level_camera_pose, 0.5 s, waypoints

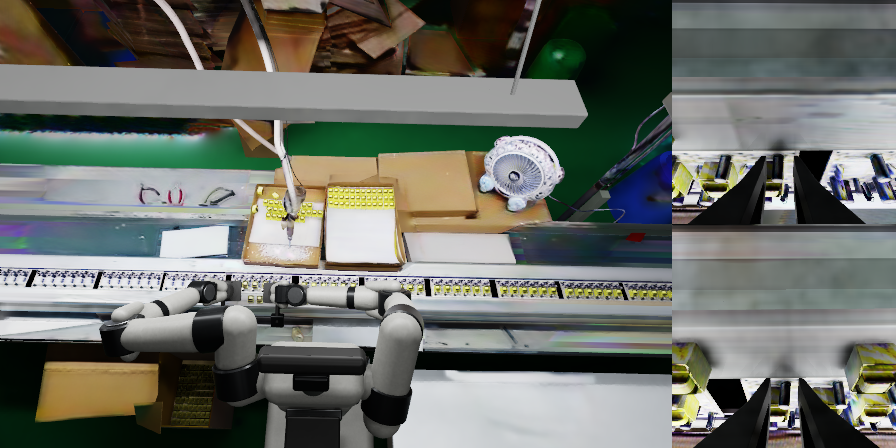R -162 1309 445, 0 94 35, -100 -1 2, 17. L -337 1307 451, 0 94 35, -100 -1 2, 17. Camera 1288, 2 88 48, 100 -2 0
R459827361500594535400499502017 L416827363500594535400499502017

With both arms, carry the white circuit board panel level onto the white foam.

R459826361500594535400499502000 L416826363500594535400499502000
